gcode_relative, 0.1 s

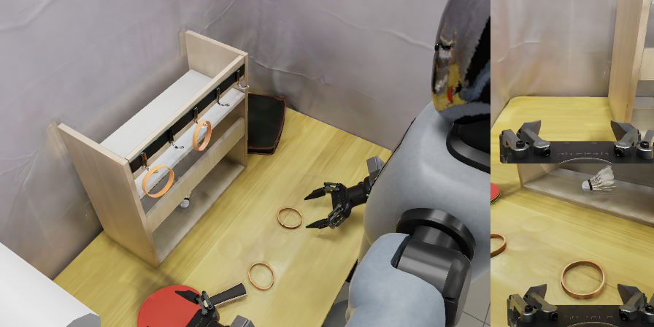R 270 -98 40, 70 41 -59, 51 -86 1, 86. L 373 338 152, 94 0 -35, 0 -100 0, 85. Camera 41 550 1006, 36 -55 -75, -84 -55 0

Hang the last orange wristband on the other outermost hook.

T1 G91 G1 X8.1 Y3.1 Z-5.2 A0.0 B0.0 C0.0 S85.8
T2 G91 G1 X0.0 Y0.0 Z0.0 A0.0 B0.0 C0.0 S85.5
